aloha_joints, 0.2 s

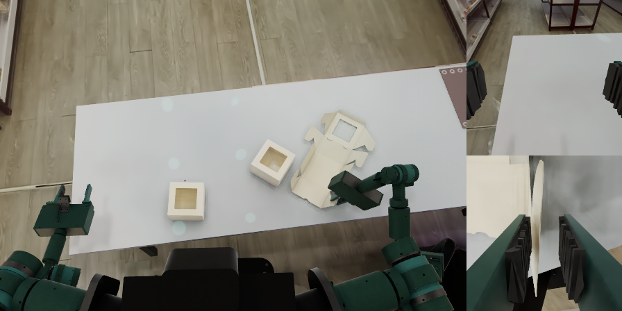R joints -99 63 120 -116 49 113 39, 334 -422 61, 4 26 -96, -49 -84 -25, 19. L joints 118 99 -91 -122 26 27 -23, 353 465 185, 93 -1 -37, 0 -100 2, 80. Camera -43 -43 1385, 39 -1 -92, -2 -100 0
[2.051, 1.722, -1.589, -2.124, 0.457, 0.468, -0.394, 1.00, -1.725, 1.106, 2.099, -2.018, 0.852, 1.979, 0.674, 0.23]

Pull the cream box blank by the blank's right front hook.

[2.054, 1.729, -1.591, -2.116, 0.461, 0.456, -0.392, 1.00, -1.736, 1.072, 2.107, -2.005, 0.870, 1.964, 0.619, 0.16]
